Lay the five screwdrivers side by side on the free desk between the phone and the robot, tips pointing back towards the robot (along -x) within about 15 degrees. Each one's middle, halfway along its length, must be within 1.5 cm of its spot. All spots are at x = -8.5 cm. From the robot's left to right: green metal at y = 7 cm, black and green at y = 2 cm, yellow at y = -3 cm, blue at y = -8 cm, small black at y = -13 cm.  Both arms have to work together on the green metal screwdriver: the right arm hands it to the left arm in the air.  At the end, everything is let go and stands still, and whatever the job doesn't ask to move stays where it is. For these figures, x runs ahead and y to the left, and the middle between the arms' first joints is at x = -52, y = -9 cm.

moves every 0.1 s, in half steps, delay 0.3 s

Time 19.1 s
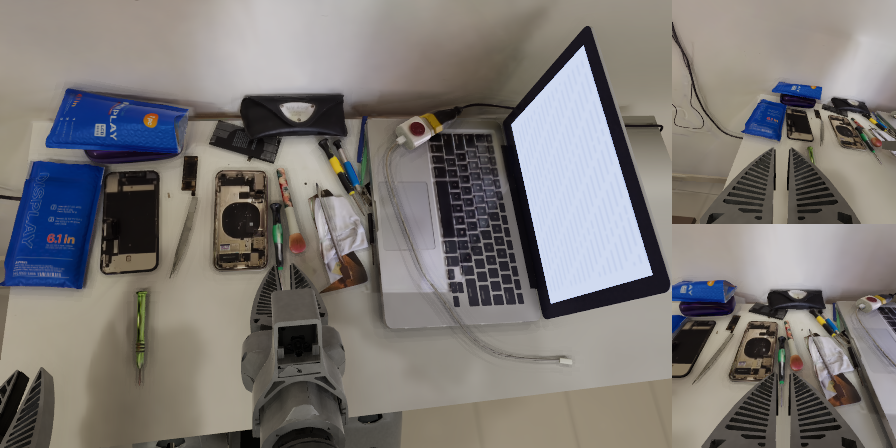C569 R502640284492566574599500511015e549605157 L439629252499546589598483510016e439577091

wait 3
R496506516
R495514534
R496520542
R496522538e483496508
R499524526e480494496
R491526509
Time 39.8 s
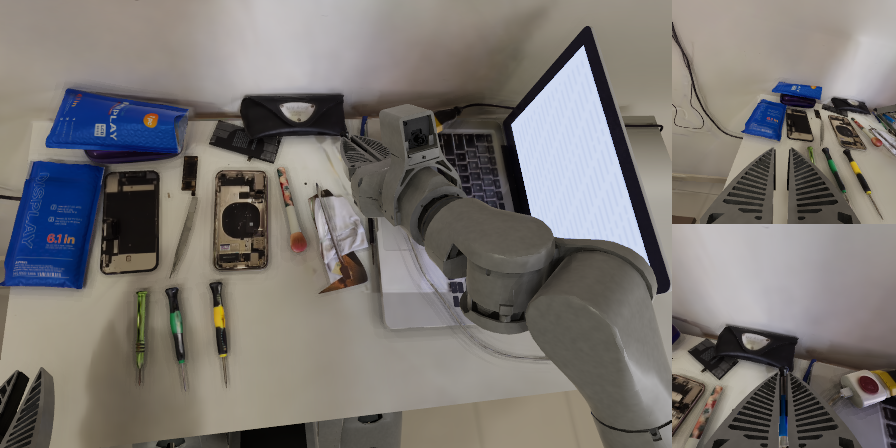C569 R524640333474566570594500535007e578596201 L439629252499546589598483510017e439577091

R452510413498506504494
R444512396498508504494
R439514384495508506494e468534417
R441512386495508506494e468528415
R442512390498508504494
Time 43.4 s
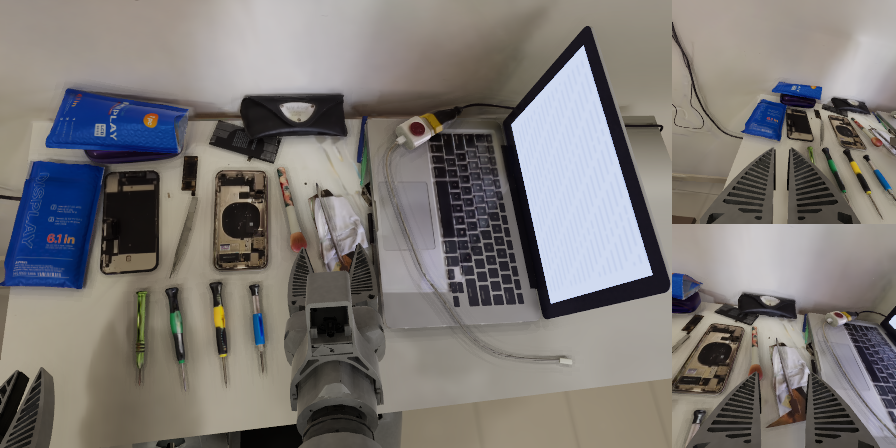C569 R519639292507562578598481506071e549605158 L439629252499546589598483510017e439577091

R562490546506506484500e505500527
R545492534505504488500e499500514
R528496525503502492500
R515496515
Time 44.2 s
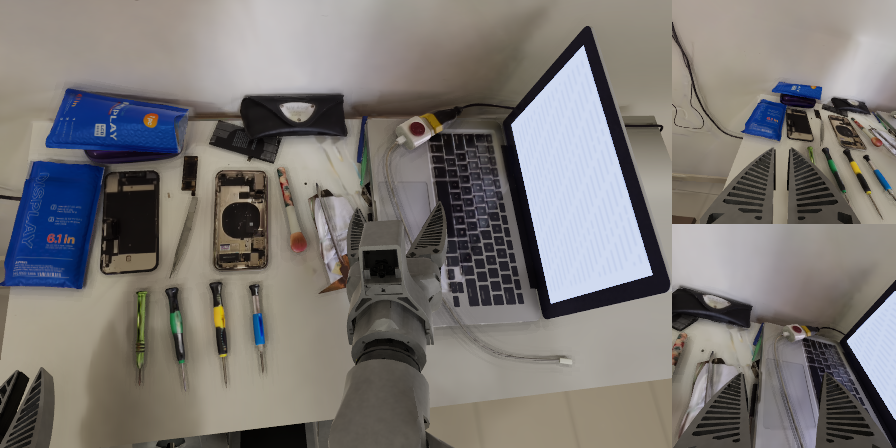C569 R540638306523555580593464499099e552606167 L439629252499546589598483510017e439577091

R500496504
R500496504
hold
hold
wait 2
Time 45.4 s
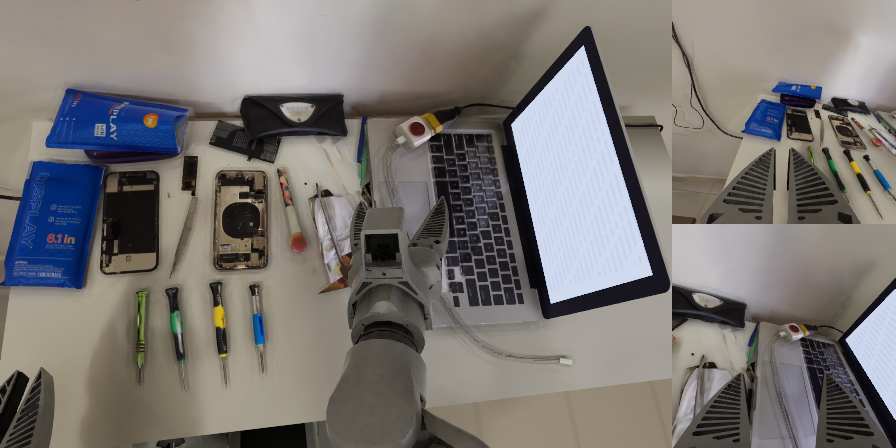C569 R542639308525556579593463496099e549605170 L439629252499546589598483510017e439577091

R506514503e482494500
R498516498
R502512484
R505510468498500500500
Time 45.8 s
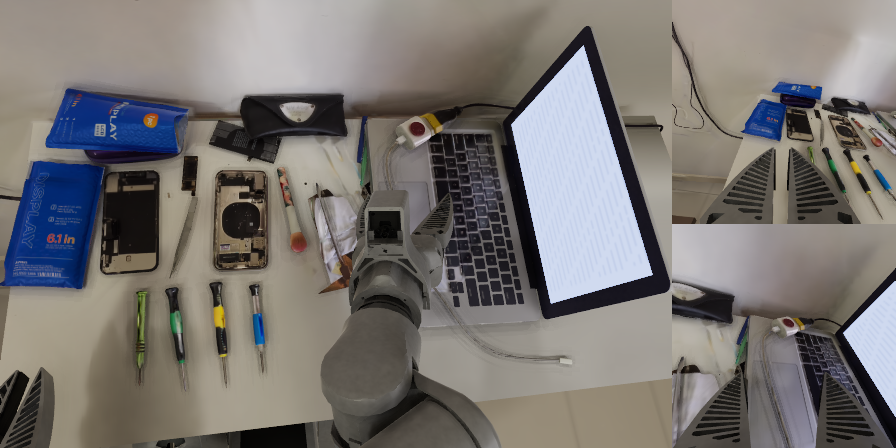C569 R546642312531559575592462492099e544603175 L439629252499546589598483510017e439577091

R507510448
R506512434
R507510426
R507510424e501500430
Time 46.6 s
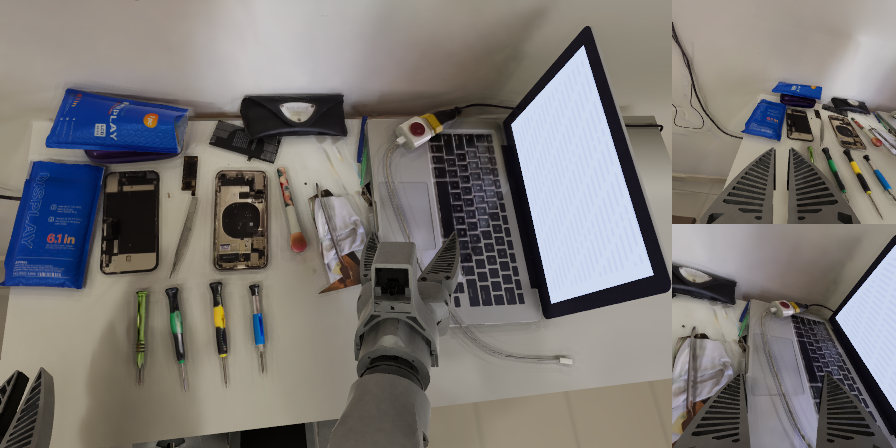C569 R547643296531559575592463492100e545604159 L439629252499546589598483510017e439577091

R507512422
R507512422
R507512422
R507512422
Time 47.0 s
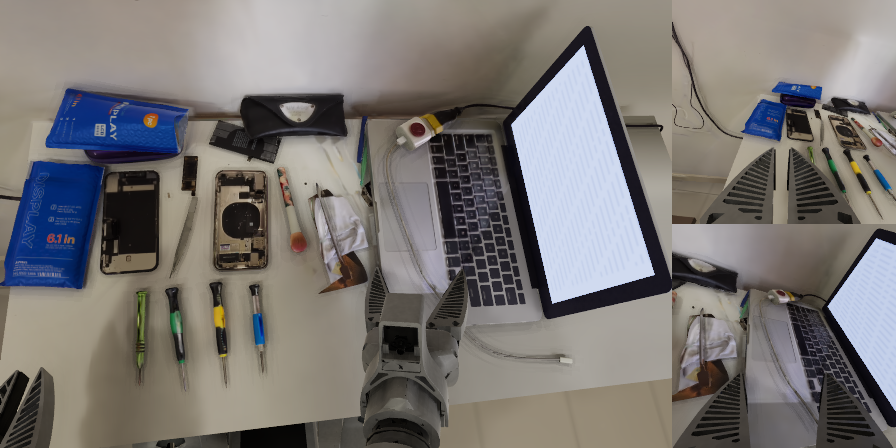C569 R548643283531559575593463491100e547603146 L439629252499546589598483510017e439577091

R505498432
R502482442502500498500e500470434
R485470450505494509500e513466427
R461472448504486520500
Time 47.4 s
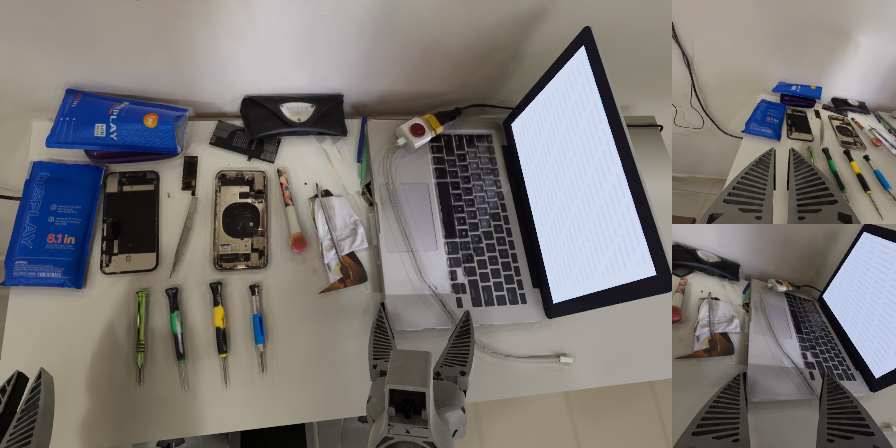C569 R549644272530560574593463492100e551600134 L439629252499546589598483510017e439577091

R466488457497480528460
R464514460490474537460
R475516465489478535460
R473514467491480531460
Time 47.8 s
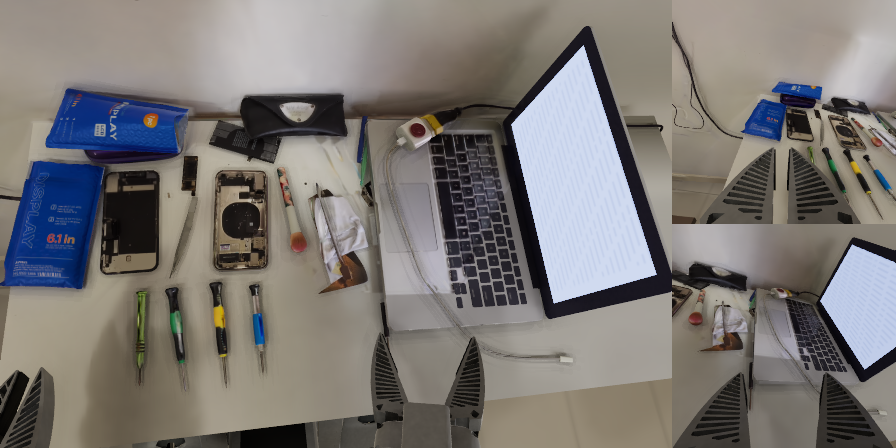C569 R546637262521559578596471496090e555594121 L439629252499546589598483510017e439577091

R478512474492484523470
R482508478494488518493
R487506487497494510500
R493504491
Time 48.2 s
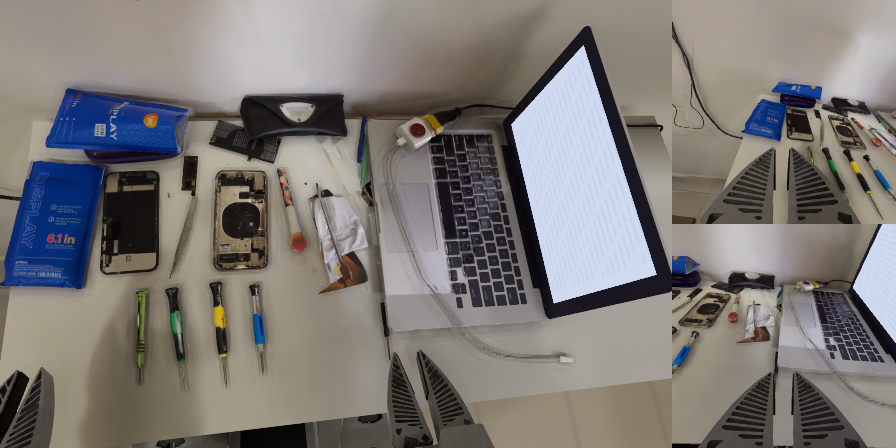C569 R541640257495565575599494512018e564591115 L439629252499546589598483510017e439577091

R495502493
R495502493
R494502495
R496500498
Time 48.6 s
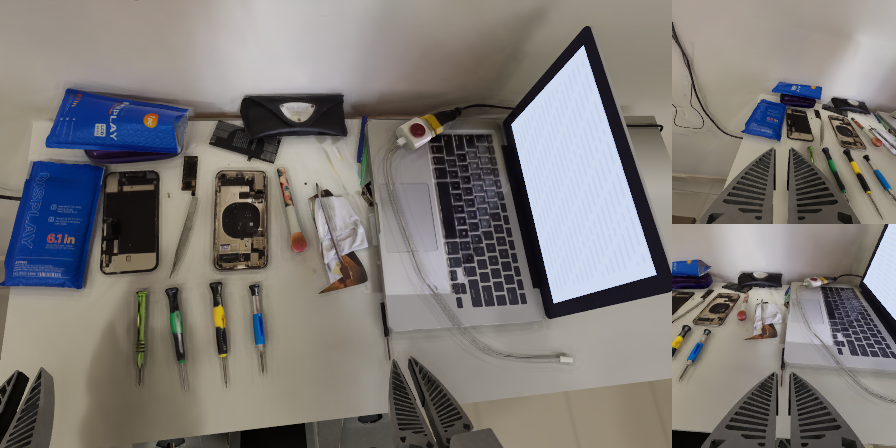C569 R540640255489566574599499516015e566590113 L439629252499546589598483510017e439577091

hold
hold
hold
hold
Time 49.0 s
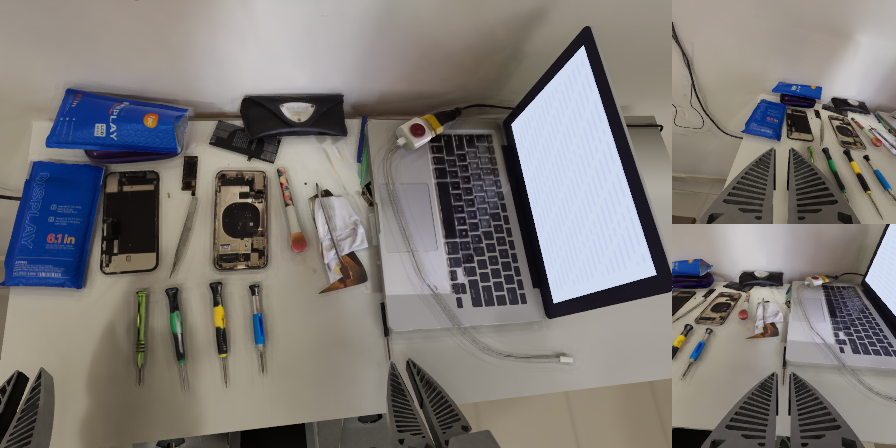C569 R539641254488566574599500516015e566590113 L439629252499546589598483510017e439577091

R504496518503504490540
R508494537506508478540
R518488562511514469540
R521484574516516463540
R517482570515514467537
R514482562513510473520
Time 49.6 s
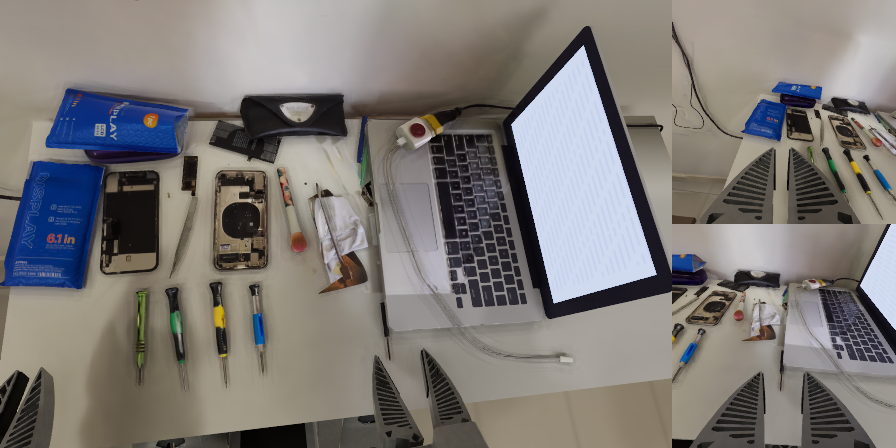C569 R539640257494566575599493514051e564592116 L439629252499546589598483510017e439577091

R514486548508508479507
R510488537508508483500
R506490521505504490500
R503492510
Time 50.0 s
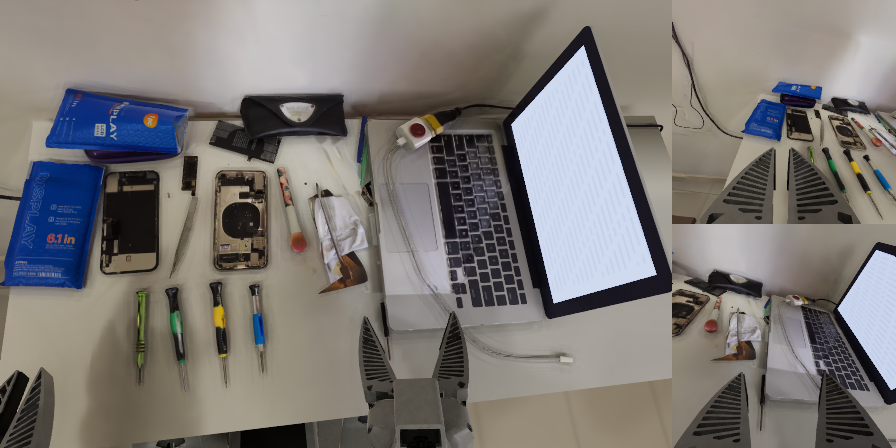C569 R542638270516558580595469503098e558598128 L439629252499546589598483510017e439577091

R503494506
R504494504
R504494504
R504496502
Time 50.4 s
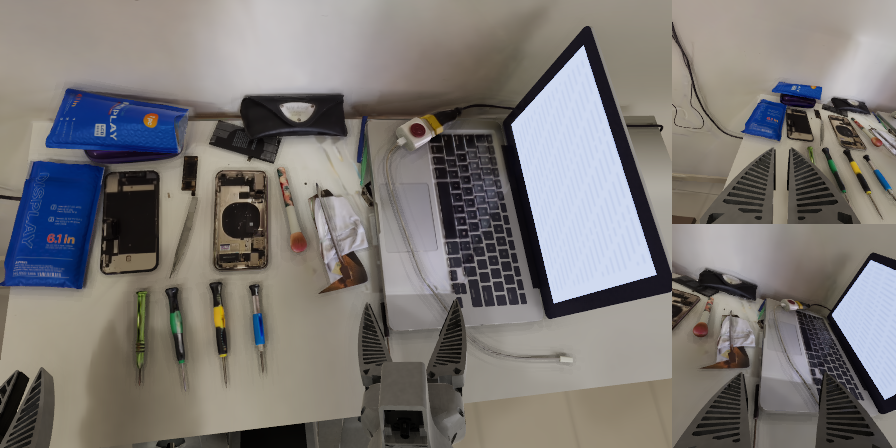C569 R543638273521555581593464500099e556600131 L439629252499546589598483510017e439577091

R502496502
hold
hold
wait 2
R509506513498506500500
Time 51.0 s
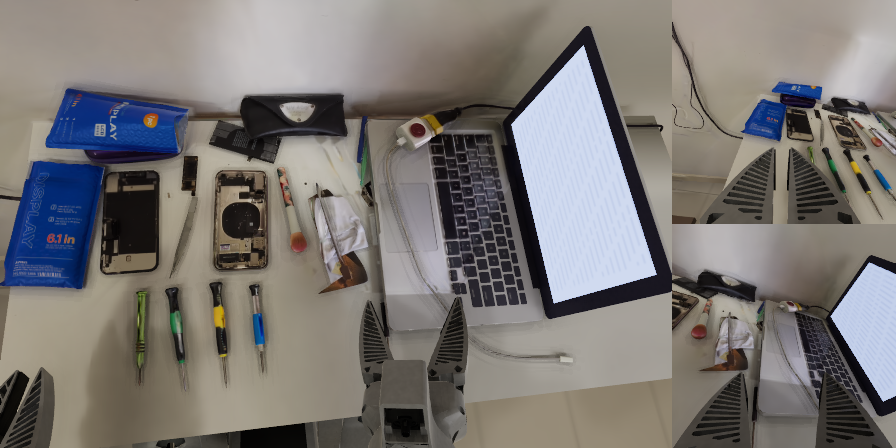C569 R543637274521554581593464500099e555600132 L439629252499546589598483510017e439577091

R514512525494510499500
R521516528492514499500
R513508515496508500500e475504528 Le500500500
R503502506e501504512 Le500500500
R509512509496506502500
R515518511494506499500
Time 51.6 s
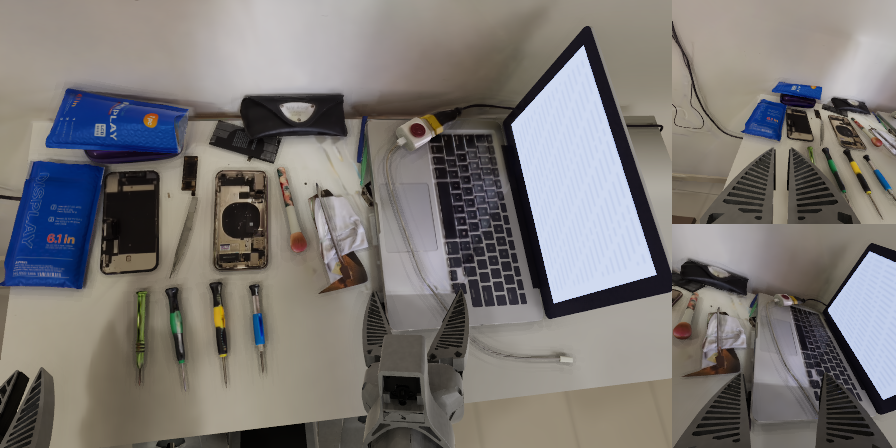C569 R546639277527557577593463495099e550601138 L439629252499546589598483510017e439577091

R507520509
R504518502496500502500
R500516502
R499514486
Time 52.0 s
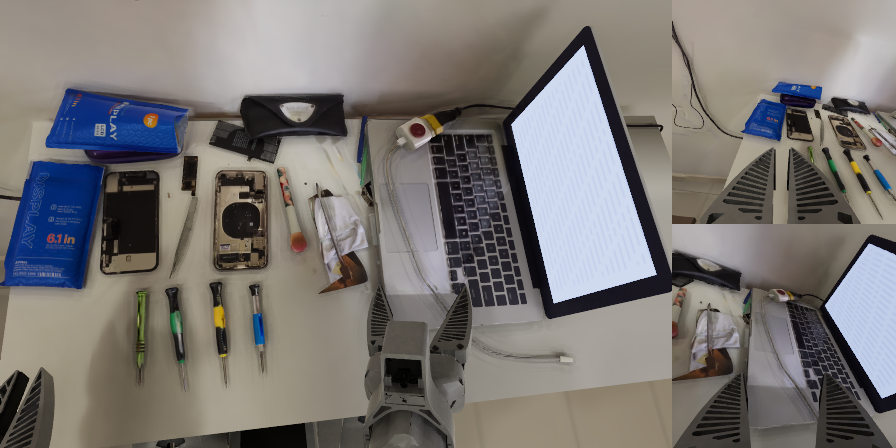C569 R548642279530559575592462493099e548602141 L439629252499546589598483510017e439577091

R499510486e502496484 Le500500500
R501510474e502492474
R503508452
R505510430
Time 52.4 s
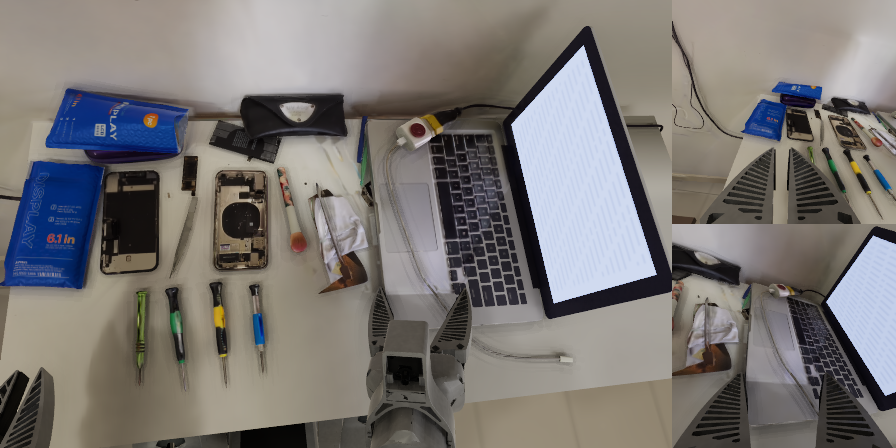C569 R549644278530560574592462493099e548602141 L439629252499546589598483510017e439577091

R502496434
R499480444502500500500
R489468451505494509500
R478466454504486518500e543466430
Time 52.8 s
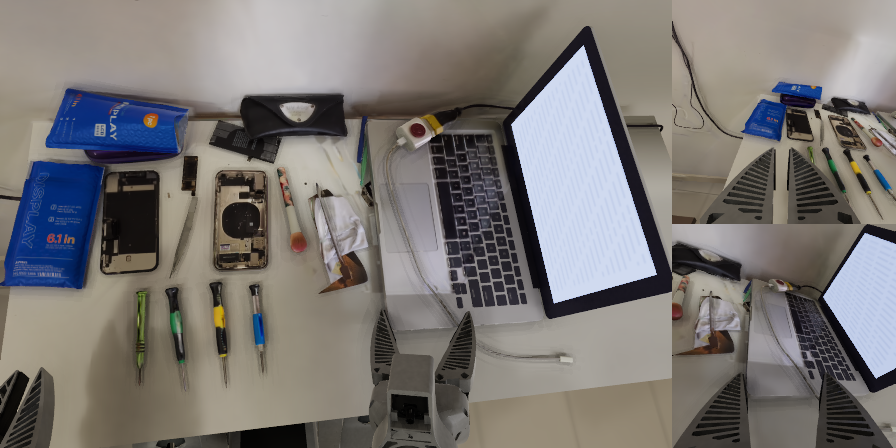C569 R549644269529560575592463493099e551599131 L439629252499546589598483510017e439577091

R466488459497478532460e546468438
R471510463490476537460
R471514467491478535460
R471512471491480529460
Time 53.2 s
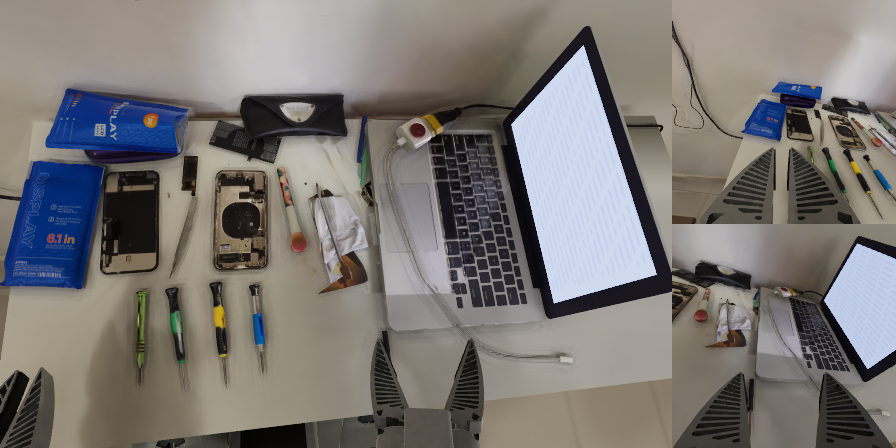C569 R546638261519560578596471499089e557594120 L439629252499546589598483510017e439577091

R476510476494486524470
R482506482494490518493
R489502489497494510500
R494500495
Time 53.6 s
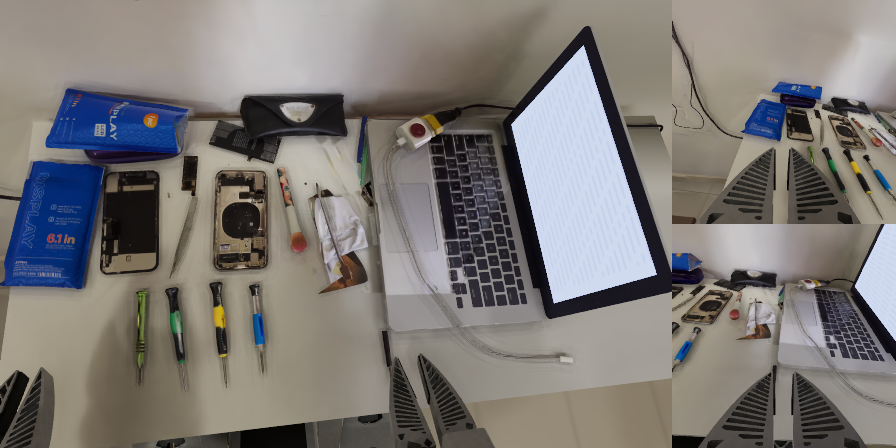C569 R541640255494566575599494514018e564590114 L439629252499546589598483510017e439577091

R494500497
R494498497
R494500497
R494500497
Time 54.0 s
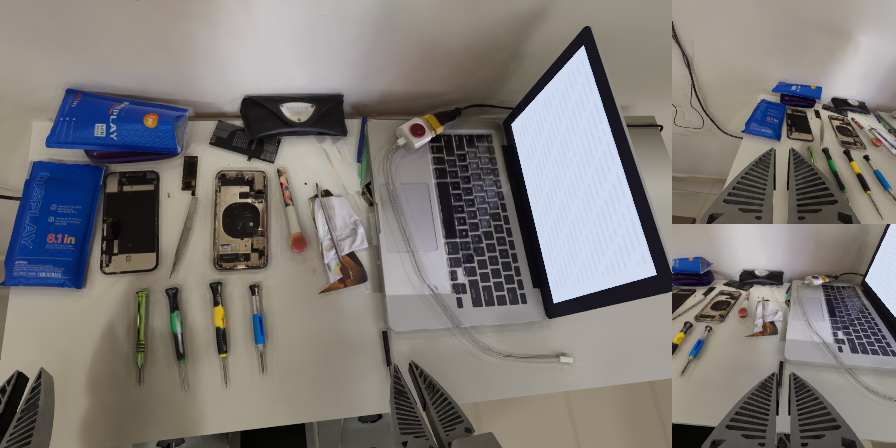C569 R540641254488567574599499517014e565589112 L439629252499546589598483510017e439577091

hold
hold
hold
R494506516500506500500
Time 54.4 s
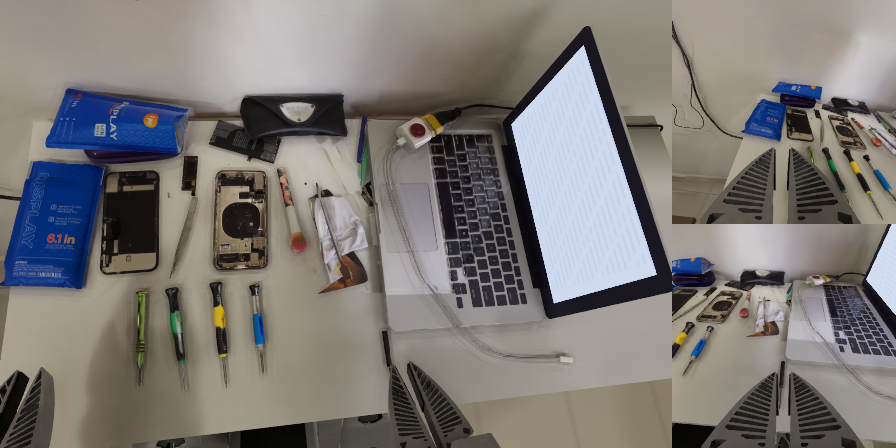C569 R539641254487567574598499517014e565589113 L439629252499546589598483510017e439577091

R491512531500514500500
R495520534500510500500
R501524526
R502522516
R501520508
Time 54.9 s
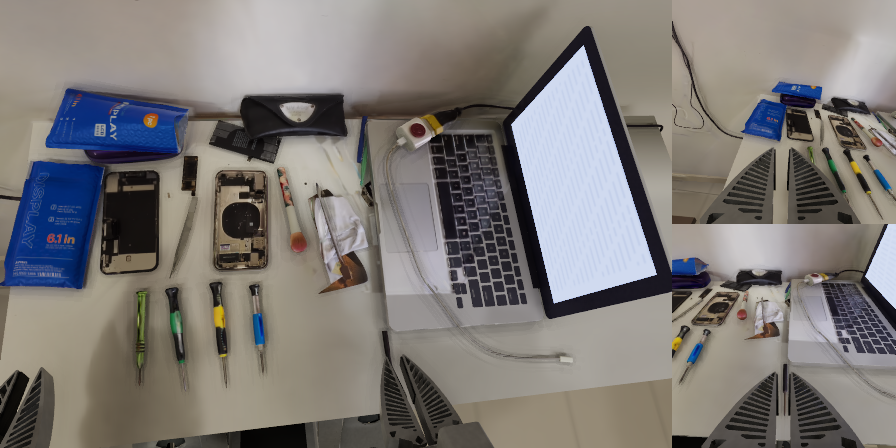C569 R537643256490567574599500513014e562591115 L439629252499546589598483510017e439577091

R502516504
R502514500
R502512498
R502510500
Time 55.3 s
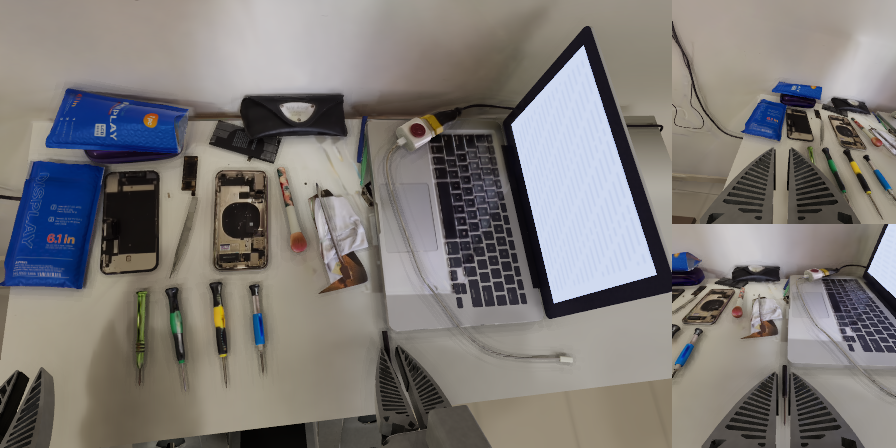C569 R537647259491567574599501512014e560592117 L439629252499546589598483510017e439577091

R502506500
R504504500
R504504500
R502504500
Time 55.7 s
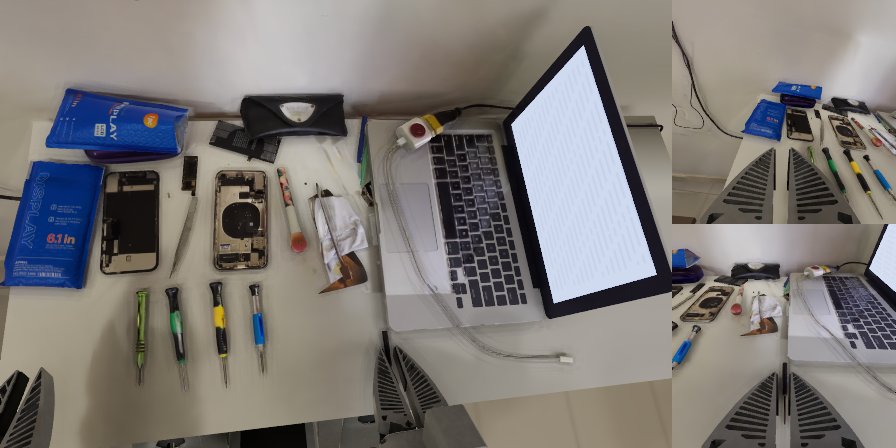C569 R537649259491567574599501512014e561592116 L439629252499546589598483510017e439577091

R502502500500500498491
R502502500500500498491
hold
hold
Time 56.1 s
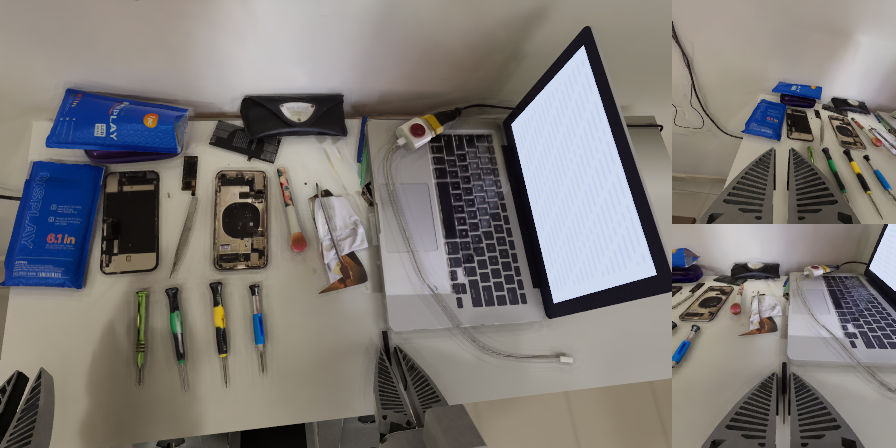C569 R538649259491567574599500512011e561592116 L439629252499546589598483510017e439577091

hold
hold
R500498500500502500507
R500494500
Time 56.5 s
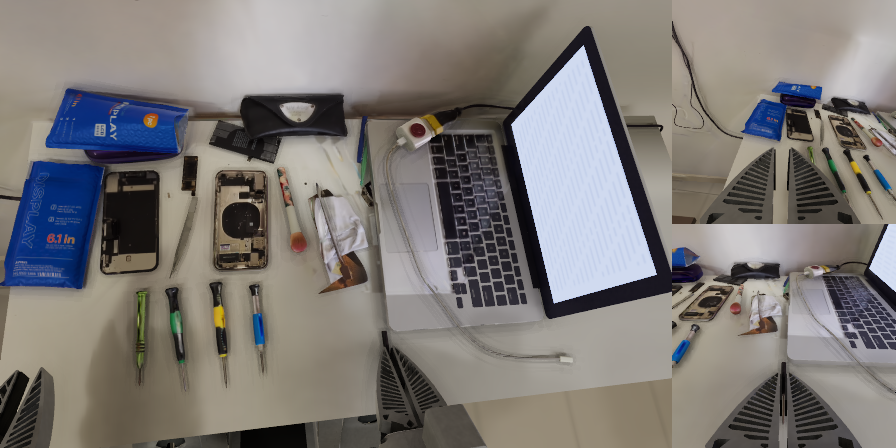C569 R538649259491567574599500512005e561592116 L439629252499546589598483510017e439577091

R498488496
R499480492
R487462493e500502504
R476448494e489508513
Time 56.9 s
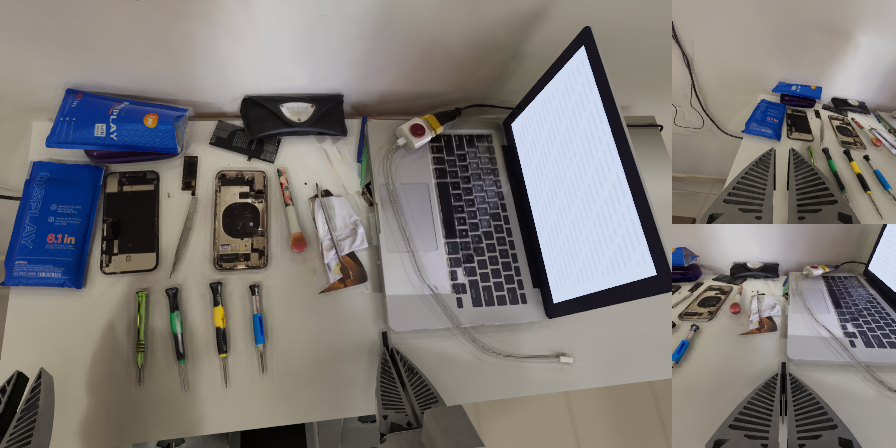C569 R538649259491567574599500512005e560592116 L439629252499546589598483510017e439577091

R480460502
R494482503
R498494502
R498496502
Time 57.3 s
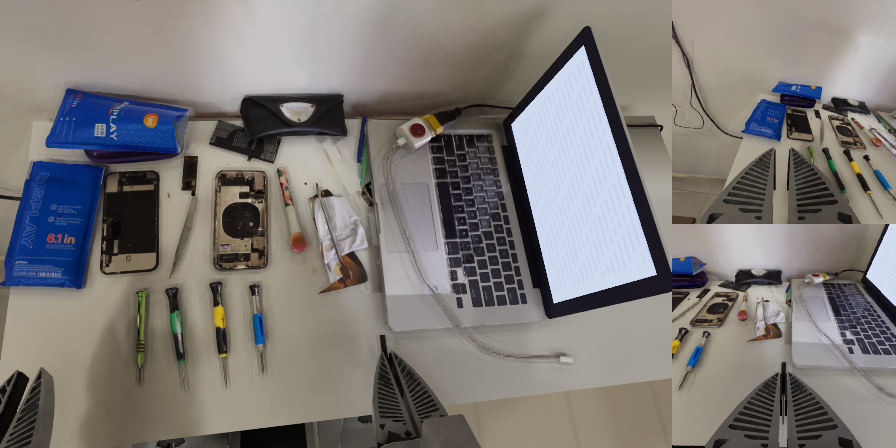C569 R535643257492567574599499511005e560592117 L439629252499546589598483510017e439577091

R498498502
R498498502
R498498500
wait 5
R469502513499496506500
R439504526499492510500
R410506540496490516500
R395506548496488520500
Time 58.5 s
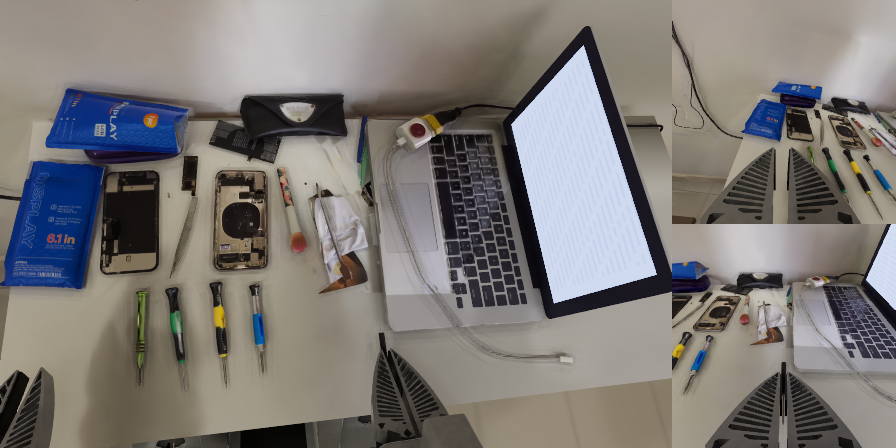C569 R534641258491567574599500512005e558593118 L439629252499546589598483510017e439577091

R399506549498490518500
R412508542501492514500
R445522527501498506500e494510525
R477536514500504498500e503504506
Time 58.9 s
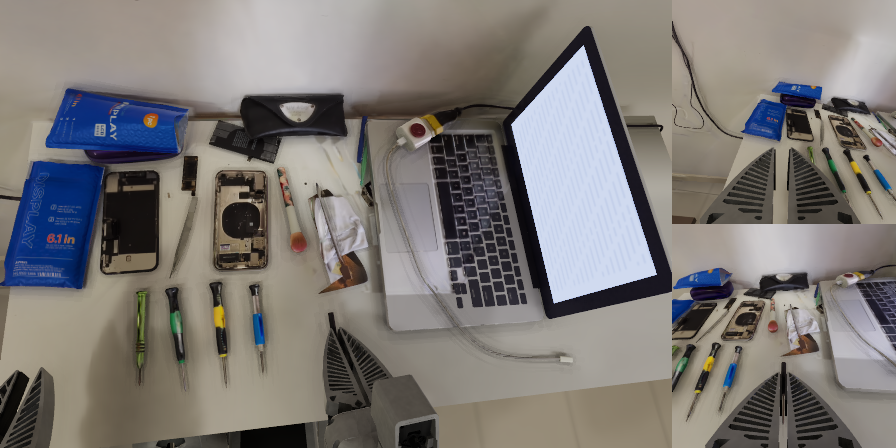C569 R517643265479567571598511518005e552597128 L439629252499546589598483510017e439577091

R497530506501504494500
R498514502
R502506502500500500514
R504504500500500500511
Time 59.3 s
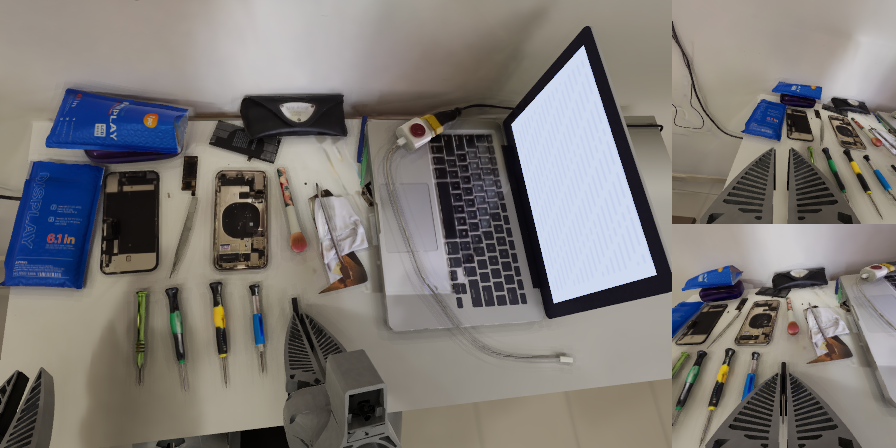C569 R507647270477566571597515518005e550599132 L439629252499546589598483510017e439577091

R504504500500500498506
hold
hold
hold
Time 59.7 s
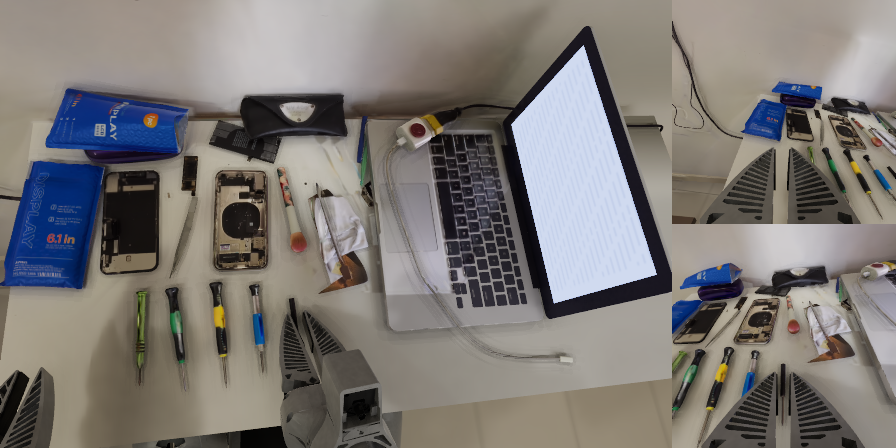C569 R507648270477566572597514518015e550599132 L439629252499546589598483510017e439577091

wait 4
R504472500
R506444499502500500500
R535430493515498495500
R562434486525496492500
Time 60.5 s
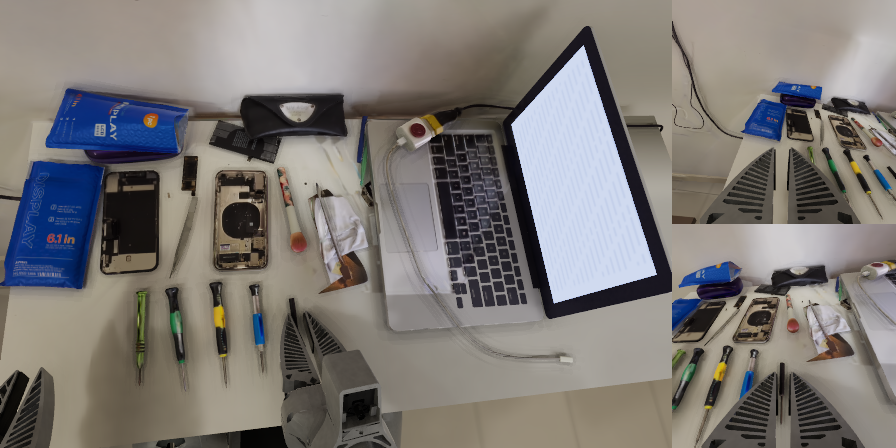C569 R507649270477566572597514518015e550599132 L439629252499546589598483510017e439577091

R567454476525494490500
R565468474521496490500
R548478477517496492500
R536484481513496493500e566470464
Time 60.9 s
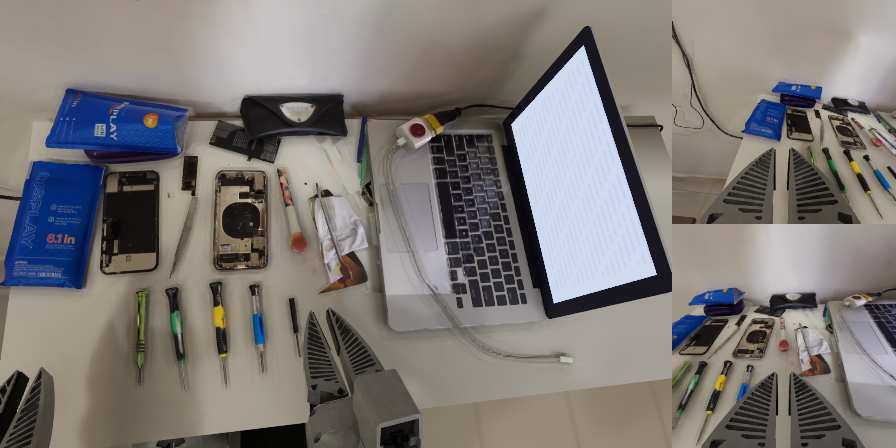C569 R515635269478558579597508521015e559597126 L439629252499546589598483510017e439577091

R519494490506498497500e538484484
R507500495
hold
hold
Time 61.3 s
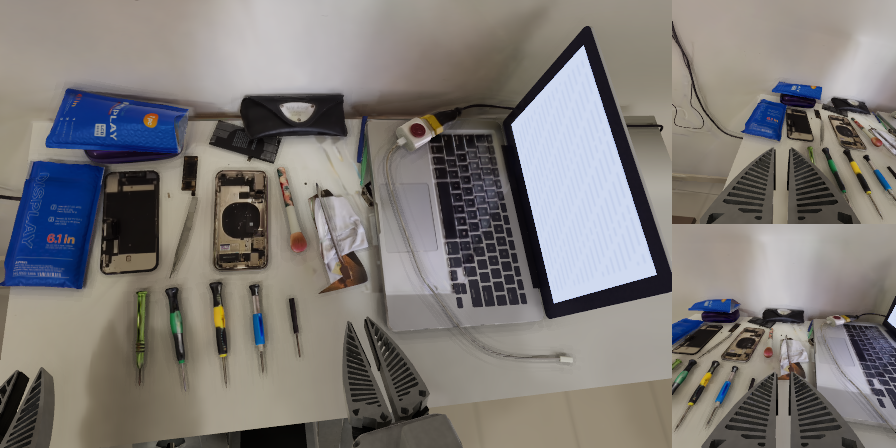C569 R524630266479550584597500524015e573592117 L439629252499546589598483510017e439577091

hold
hold
hold
hold
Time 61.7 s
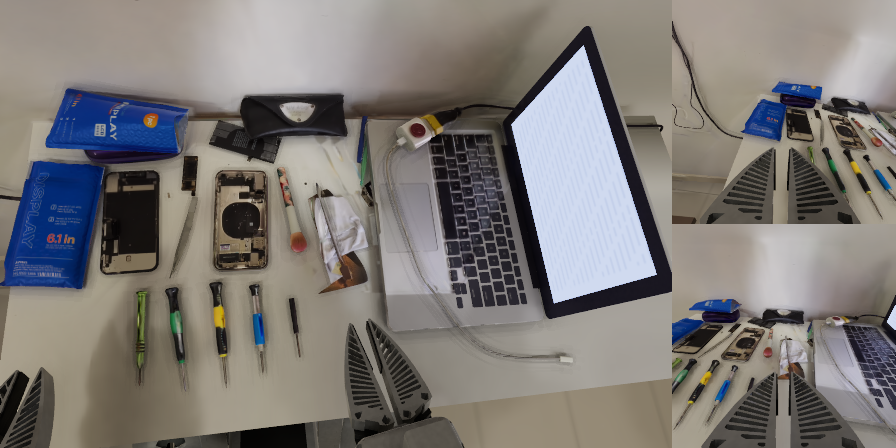C569 R524630265479549585597500524015e575591116 L439629252499546589598483510017e439577091

hold
hold
hold
hold
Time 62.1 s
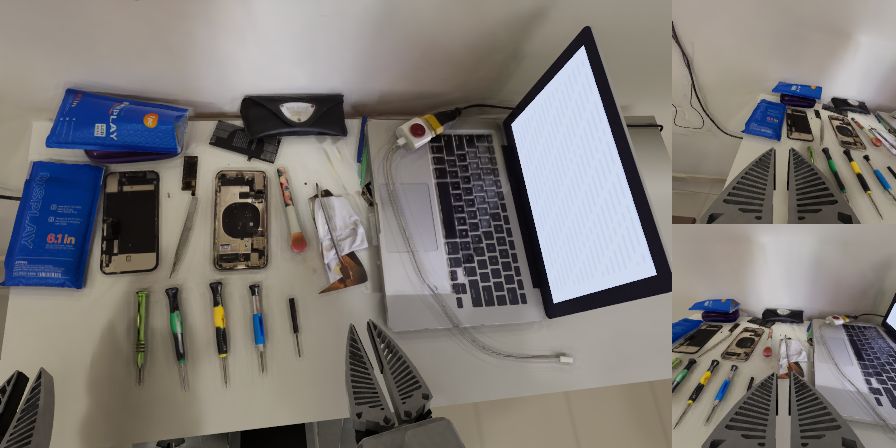C569 R525630265479549584597500524015e575591116 L439629252499546589598483510017e439577091

hold
hold
hold
